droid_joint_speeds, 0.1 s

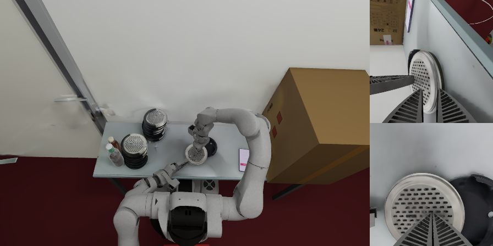R joints 47 -11 -144 -103 148 -47 -11, 412 -75 53, 0 -1 -100, 71 -71 0, 0. L joints 132 1 -10 -142 76 -51 -31, 337 5 41, 64 -66 -39, -27 28 -92, 23. Camera -152 25 1295, 53 0 -85, 4 -100 3

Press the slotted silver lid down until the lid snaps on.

[0.00, 0.02, 0.01, -0.02, 0.05, 0.02, -0.04, 1.00, 0.00, 0.00, 0.00, 0.00, 0.00, 0.00, 0.00, 0.80]
